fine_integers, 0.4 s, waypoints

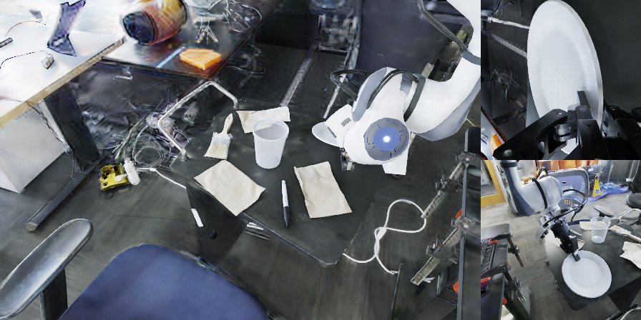R 468 -105 38, 21 -70 -68, -21 65 -73, 12. Camera 427 585 599, 34 -63 -70, -88 -47 0
46813,-10500,3756,-4319,27513,-12014,1153

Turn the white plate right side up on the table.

47382,-9851,767,-4394,27667,-11470,253
